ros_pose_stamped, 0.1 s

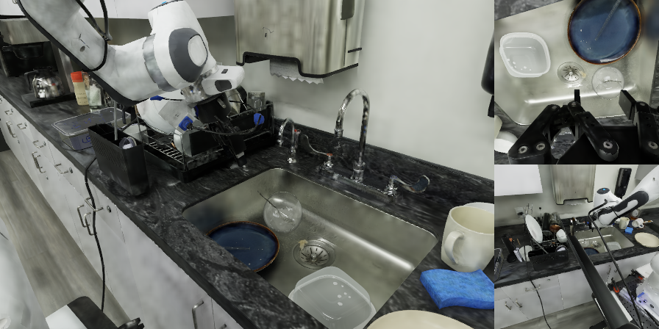R 519 103 169, 28 -17 -94, 37 93 -6, 55. Camera 10 -375 498, 67 59 -45, 64 -76 -4
pose: {position: {x: 0.5192, y: 0.1033, z: 0.1693}, orientation: {x: 0.183, y: 0.968, z: -0.060, w: 0.158}}
gripper: {position: 0.0545}

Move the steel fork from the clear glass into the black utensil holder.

pose: {position: {x: 0.5517, y: 0.1197, z: 0.1462}, orientation: {x: 0.209, y: 0.961, z: -0.055, w: 0.174}}
gripper: {position: 0.0539}
